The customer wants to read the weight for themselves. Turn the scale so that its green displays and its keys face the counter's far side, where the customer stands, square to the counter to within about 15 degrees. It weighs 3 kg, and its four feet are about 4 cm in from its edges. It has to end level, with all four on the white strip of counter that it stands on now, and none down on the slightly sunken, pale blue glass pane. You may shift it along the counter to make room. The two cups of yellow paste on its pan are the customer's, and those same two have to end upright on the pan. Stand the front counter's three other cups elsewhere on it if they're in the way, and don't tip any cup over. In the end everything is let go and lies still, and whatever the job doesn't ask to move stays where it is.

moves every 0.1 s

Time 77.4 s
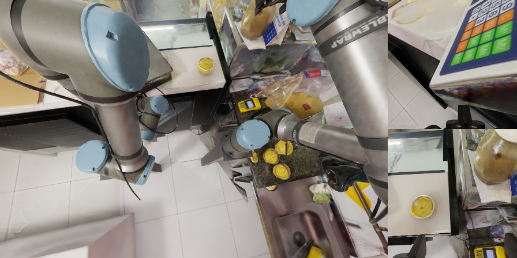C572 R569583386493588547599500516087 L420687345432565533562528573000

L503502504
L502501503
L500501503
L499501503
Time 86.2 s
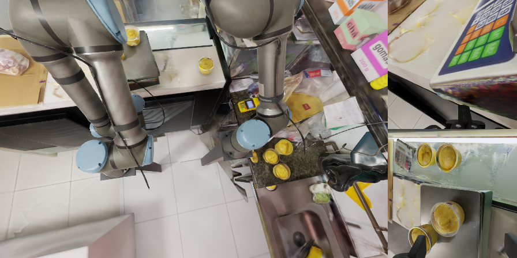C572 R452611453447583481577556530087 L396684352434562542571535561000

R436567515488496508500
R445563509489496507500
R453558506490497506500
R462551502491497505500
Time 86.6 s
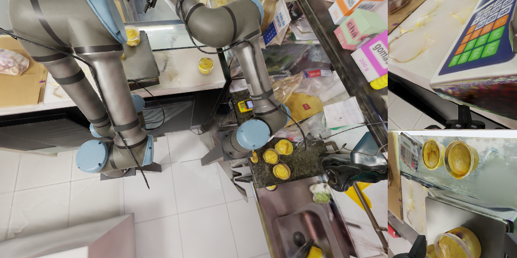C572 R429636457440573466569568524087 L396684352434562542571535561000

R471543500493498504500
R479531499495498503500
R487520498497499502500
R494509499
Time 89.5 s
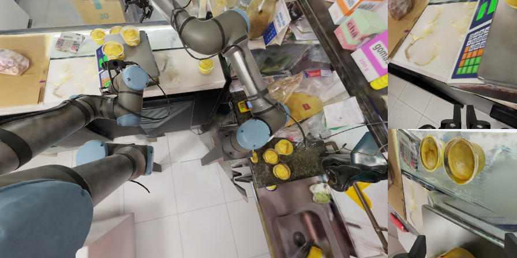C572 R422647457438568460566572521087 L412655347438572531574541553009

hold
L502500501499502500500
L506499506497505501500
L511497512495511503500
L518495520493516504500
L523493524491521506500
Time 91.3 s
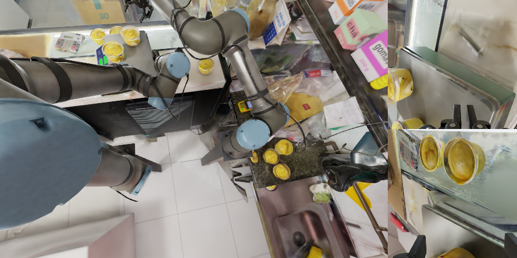C572 R422647457438568460566572521087 L465648380463571559533570436009

L527501507496515507500
L517501504498509504500
L508501502499504502500
L502500501
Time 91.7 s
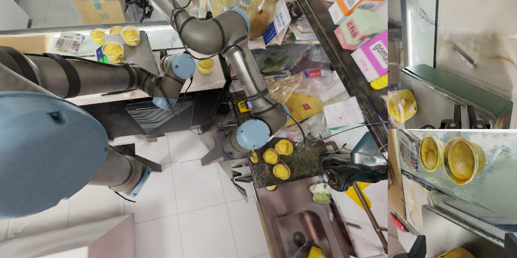C572 R422647457438568460566572521087 L471648382466571561521569431009

hold
hold
hold
R501504499499500500460 L498504504
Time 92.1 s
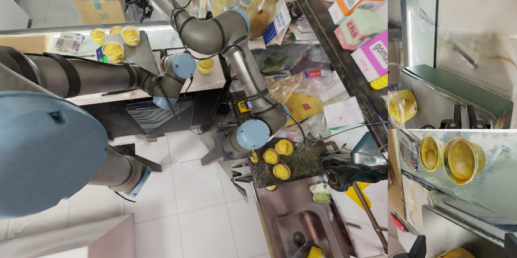C572 R422647457438568460566572521086 L471648382466571561521569431009

R501507499499499499460 L496507509
R501509498498498499460 L495510512
R501508499498498499460 L495509513
R501508498498498500460 L495509512
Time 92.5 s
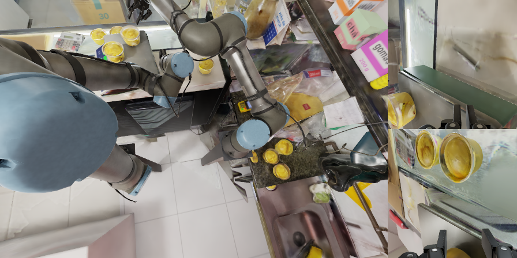C572 R422650456440568457566572521035 L469651385466571561521569431009

R501508498498498500466 L495509513
R501509498499498500484 L495510513
R501507499 L496508511
R501507499499499499500 L496508511
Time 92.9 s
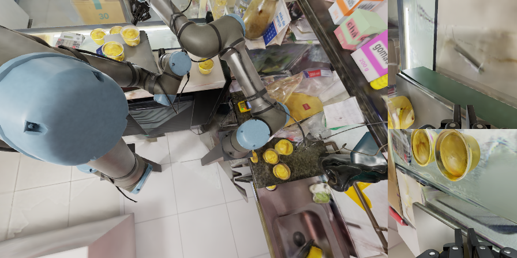C572 R422653455441567455566572521010 L467655390466571561521569431009

R501506498498498499500 L496508511
R501507498 L495509513
R501509497498498500500 L495509513501499499500
R501507498 L496507511
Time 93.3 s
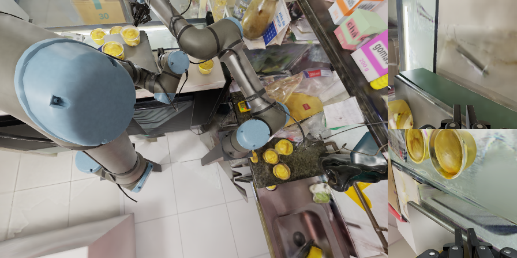C572 R423656454443567452566572521010 L466658394466571561522569431009

R501504498499499500500 L496508511
R502508498499499499500 L495508511
R501506498 L494509513
R501507497499498500500 L494508513
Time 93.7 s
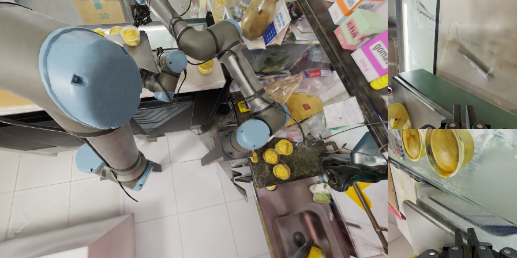C572 R423658454444566451567572520010 L464660397466571561522570432009

R501507497 L495507511
R501503497 L495507511
R501507497 L494507512
R501502497 L495505510
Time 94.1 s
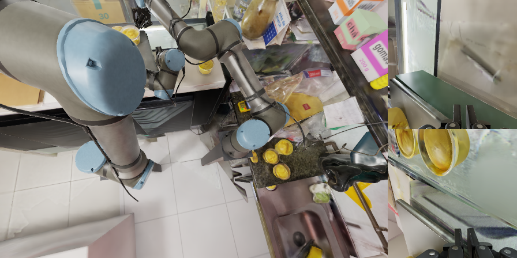C572 R424662452444566449566572520010 L462663401466571561522570432009

R500498498 L495502506
R501496498 L495499503
R501496498 L494498502
R501496497 L494498500
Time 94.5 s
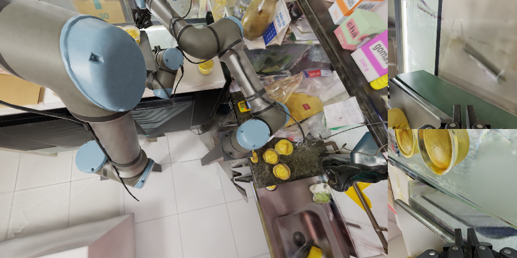C572 R424662452444566450566572521010 L460663403466571561522569431009

R501496497 L495498498
R501496497500501500500 L496498497500500500500
R501496496500502500500 L496499495499501501500
R502497495500503499500 L496499493499502501500
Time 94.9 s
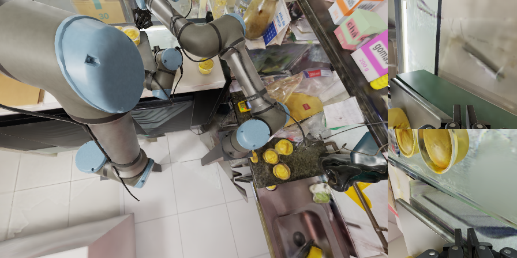C572 R424662451443566451567572520010 L460663402467572561521569431009

R503497492500503499500 L495499490499503500500
R504497490500504499500 L494499488499504500500
R504497488500505499500 L494499485499505500500
R504497488500505499500 L493499485499505500500
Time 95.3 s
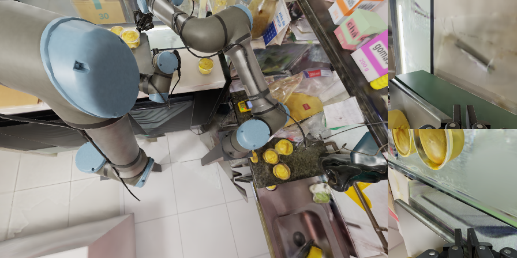C572 R426662448442567454568571517010 L459663398470572562518568429009

R503497490500504499500 L494499488499504500500
R503497490500504499500 L494500488498503500500
R503497490500504499500 L494500487498503501500
R503497488500505498500 L492500484497504500500
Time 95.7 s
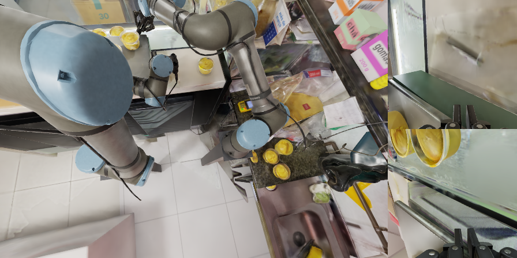C572 R427662446441568456570570513010 L457663392474574562514566426009

R500500500500500500500 L500500500500500500500
R500500500500500500500 L500500500500500500500
R496505510 L504500503
R496498510 L500500496
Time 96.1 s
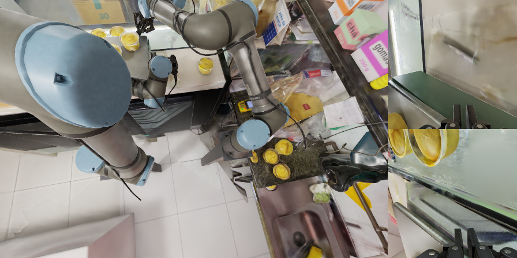C572 R426663446441568457570570512010 L457663392474574562513566426009

R500501504
hold
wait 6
R501502500 L501502497500498503500
R501505500499499499500 L502505495499495506500
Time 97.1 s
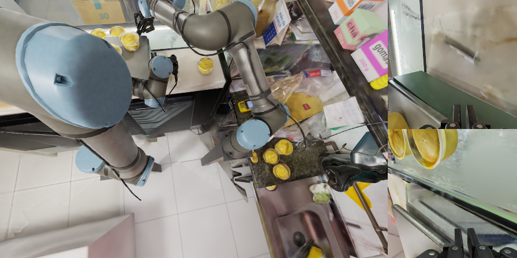C572 R427663446441568457570570512010 L457663392474574562513566426009

R501508500499499497500 L503508491498492509500
R501510500498499497500 L503510489498491510500
R501510499499499497500 L503509490499493509500
R500509499498499498500 L503508489499496506500
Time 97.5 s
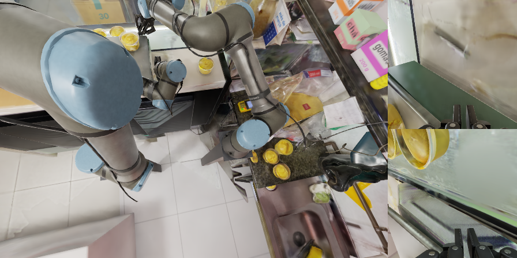C572 R427666446443569454573568512010 L458666388458571557512566426009

R500509499499498498500 L502506487499497503500
R500509499498499498500 L502506485499498503500
R500509499499499497500 L501505485
R500508499499499497500 L501505486
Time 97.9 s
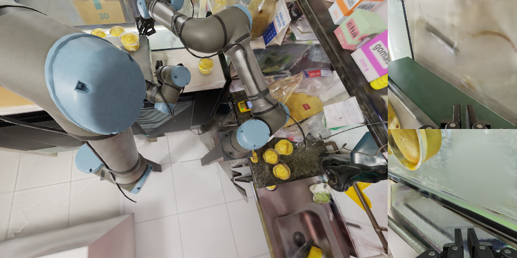C572 R428669446446570453575566512010 L459668383455570555512566426009

R499505498 L499503491
R499502496 L497499496
R499499495 L496498499
R500497495 L495499499
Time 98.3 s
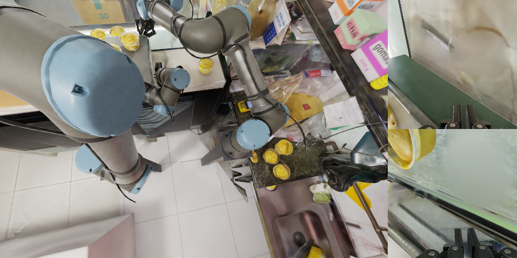C572 R428671445447570452575565512010 L459669381455570555512566426009

R500495497 L497499499
R500496497 L497498498
R500496496500502500500 L498498495500501499500
R500496495 L496499492499502499500
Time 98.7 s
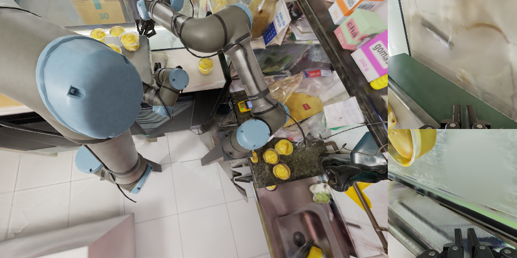C572 R428671444447570452575565512010 L458668381455570555512566426009

R501495492500504499500 L494499489498504499500
R502495491501504499500 L493498487498505500500
R503495489501506498500 L492498486497505500500
R502495490501505498500 L491498486497505500500
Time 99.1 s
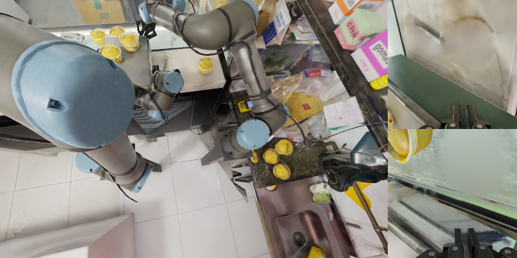C572 R430670441445571456577563507010 L456668376459572556507563423009

R501496491500505498500 L491498487497504500500
R501496491500504498500 L491498487498504500500
R501496490500505498500 L490498487498504500500
R502496489501505498500 L489498486497505500500
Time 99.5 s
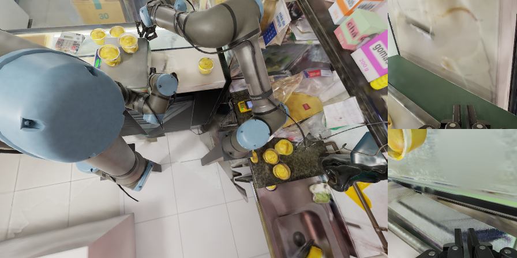C572 R431669438445573459579561502010 L453668371463574555503561421009

R501496491500504498500 L491498489497504500500
R501496491500504498500 L491498489497504500500
R500496491500504498500 L490498488497504500500
R501496489501505498500 L488498486496504500500
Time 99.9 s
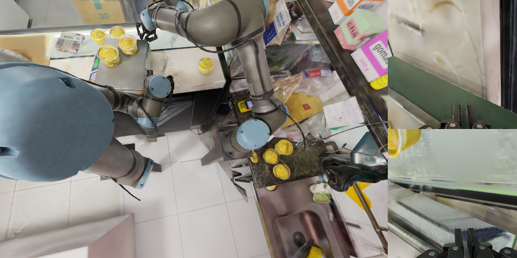C572 R431669435445574463581559498010 L450667366466577554498557418009

R500497490500504498500 L489498487497504500500
R500497490500505497500 L489499488496504501500
R500497489500505497500 L489499487496505501500
R500497488500505497500 L488498487496505501500
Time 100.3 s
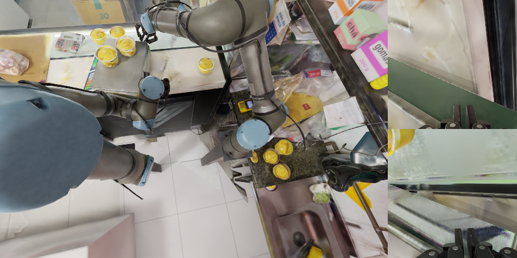C572 R432668432445576466582557494010 L447667362468579552494554416009

R500497488500504498500 L488499487496505500500
R500498489500504497500 L488499488496504500500
R500497489500505497500 L488499488496504501500
R499497489499505497500 L487499488496505501500
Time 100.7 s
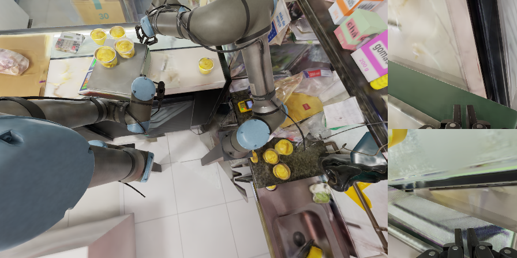C572 R432668429446578469584554489010 L443666358472582550489549414009

R499497489499505498500 L487499488496505501500
R499497489499505497500 L487499489495504501500
R500500500500500500500 L500500500500500500500
R500500500 L500500500500500500500
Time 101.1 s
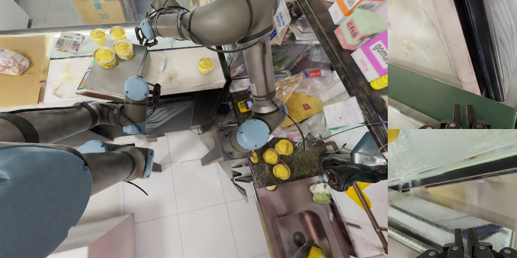C572 R433668427446579471584552485010 L440666355473583548485546412009

R499499508501497502500 L506501505
hold
L503501502
hold
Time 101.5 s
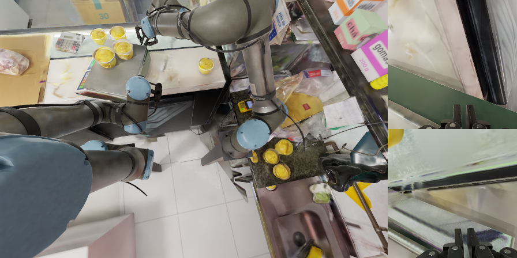C572 R433668428446579471584552486010 L441666356473584548484546412009

hold
R500499500500499501500 L502502501501498501500
R500499501501498501500 L504505503502495501500
R500499503 L505511503501496501500
R501501504 L503514501
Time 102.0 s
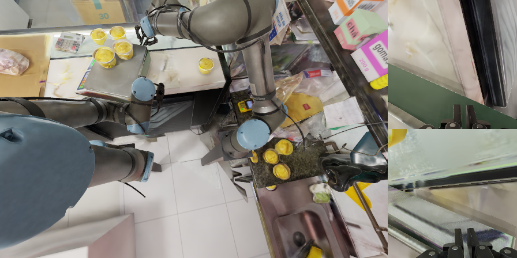C572 R433668428446579470584553488010 L442669357471583548488547412009

R501502503 L501511500
R501502502 L499510499
R500501502 L498510500
R501501502 L497509500
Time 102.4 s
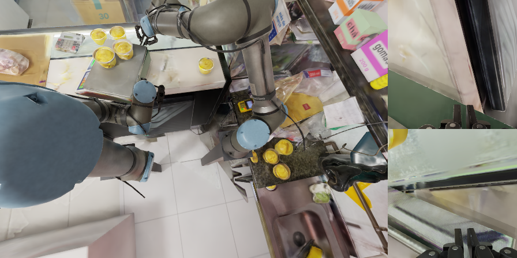C572 R433668429446579470584553488010 L442672357471583548487547412009

R501502502 L497504500
R501502501 L496499499
R501502500 L496498498
R501502497500501499500 L495498497499501500500
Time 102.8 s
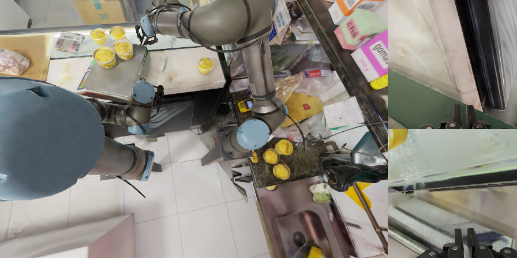C572 R433668429446579470584553488010 L440672356471583548487546412009

R501501496500502499500 L495499495499502500500
R500499494500504499500 L493499492498503500500
R500497493500504499500 L492499490498504500500
R500498491500504499500 L489498489497504500500
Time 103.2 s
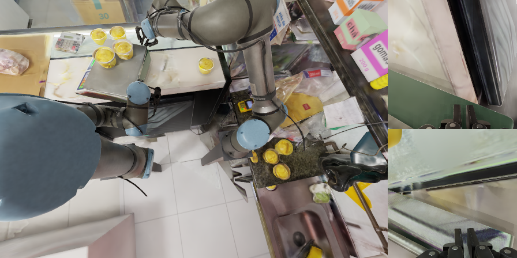C572 R433668427446580473584551484010 L438672354473584547484544412009

R500498490500504498500 L489499489496505501500
R499497492500503499500 L490499491497503501500
R499497492500504498500 L490499491496504501500
R499497492500504499500 L488499490496503501500
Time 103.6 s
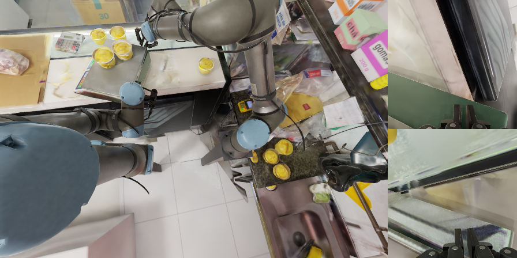C572 R433668424447581475584550480010 L435671350475586545479541411009

R500498490499505498500 L485499489495504502500
R500497490499504498500 L486498489495504502500
R499497490499505497500 L486498489495505501500
R498497489500505498500 L486498489495505501500
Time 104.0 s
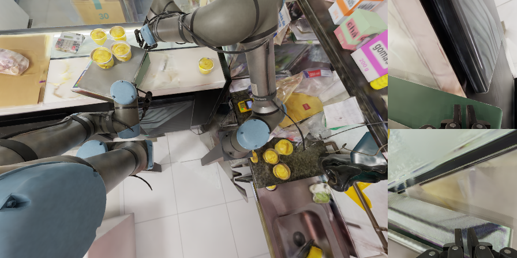C572 R433668421448582477585547474010 L430671346476588541473534410009

R498498492500503499500 L489499493496503501500
R499498491500503499500 L489499493496503502500
R498498490499503498500 L488498492495504502500
R498498488499505497500 L485497491495505502500
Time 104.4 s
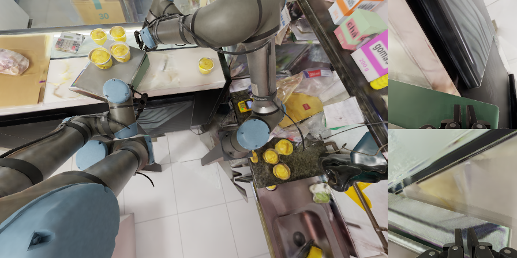C572 R434668419448583479584546471010 L426671343476590537468528410009

R500500500500500500500 L500500500500500500500
R500500500 L500500500500500500500
R500500508501497502500 L503502500
R500500502 L496499497
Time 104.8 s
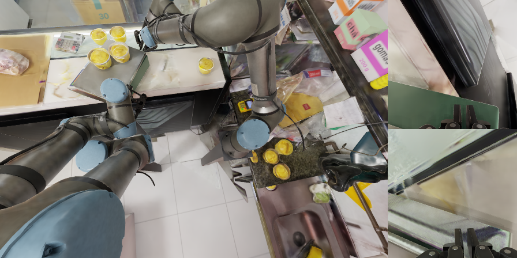C572 R434668419448583479584546471010 L426671343476590536467527410009

hold
hold
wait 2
R502497504 L502501501497499502490
R504493508 L503503501494497504490
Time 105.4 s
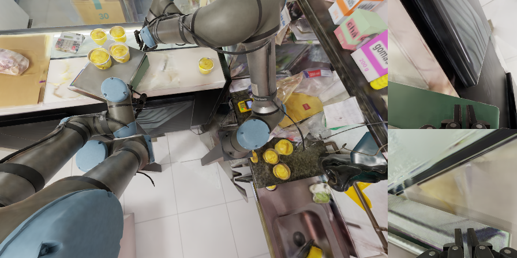C572 R434667420448583479584545471010 L426671343475591534467525409004

R505492509 L504503501494497504491
R505491509500500500540 L503504501494497504500
R506490510500500500540 L503504501493497505500
R506487512500500501540 L503505502491496506500
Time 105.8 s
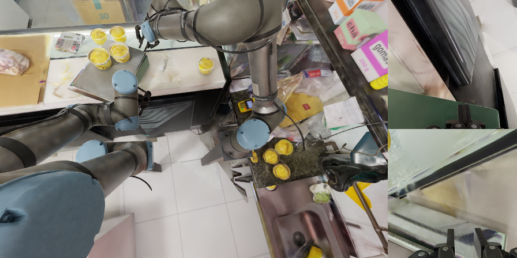C572 R436665423449583479584545471032 L427672344468591525470515406000

R507487512500500501540 L503505501492496506500
R505489509500500501540 L502503501494497504500
R506489507500500500535 L501504501494497504500
R507488506500500500522 L500504501493496505500
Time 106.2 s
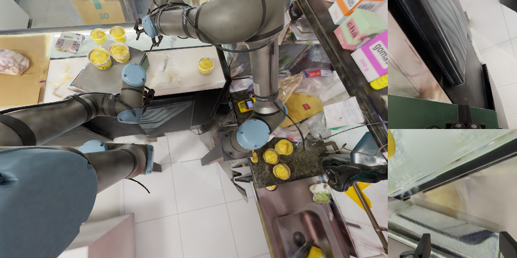C572 R438662426448583479584545471083 L428673344462591516473506404000

R510486507501500500509 L501506502492496506500
R510486508 L501505501492496506500
R508489506 L501504501494497504500
R508489506 L500504501494497504500
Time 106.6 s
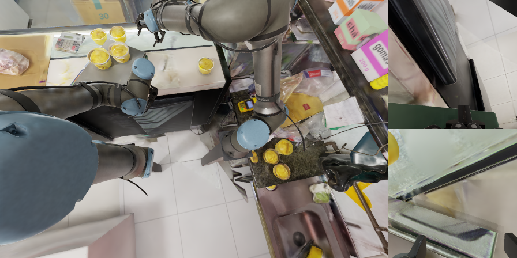C572 R442658429449583479584545471087 L428675344456589506478495403000

R508487505 L500504501493497504500
R510485507 L500505502492496506500
R510485507 L501505502492496506500
R508489505 L501504501494497504500
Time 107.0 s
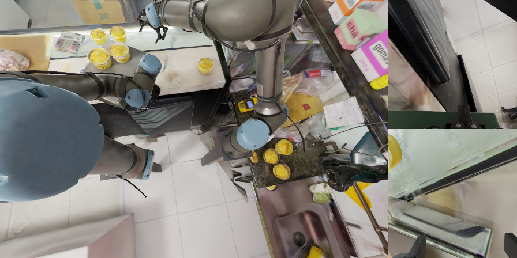C572 R445655431449583479584545471087 L428676345450587497483486402000

R507488505 L500504501494497504500
R508488505 L500504501493497505500
R510486507 L500505502492496506500
R511486507 L501505501492496505500
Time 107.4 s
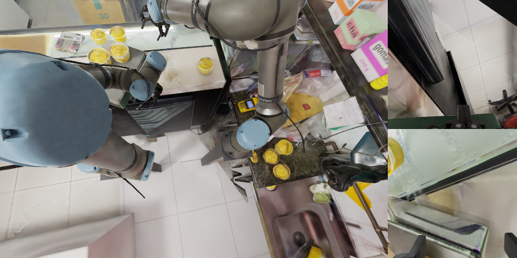C572 R448651433448583479584545471087 L428678346445583486488476404000

R508488505 L500504501494497504500
R508488505 L500505501494497504500
R508488505 L499506502493497505500
R510486507 L500507502492496506500
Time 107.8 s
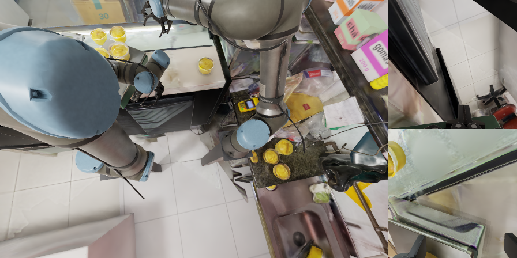C572 R451648434448583479584545471087 L428680346442578477494467406000

R509487506 L499506502493497505500
R508488505 L499505501494497504500
R507489504 L498505501496498503500
R506489504 L498505502497498502500
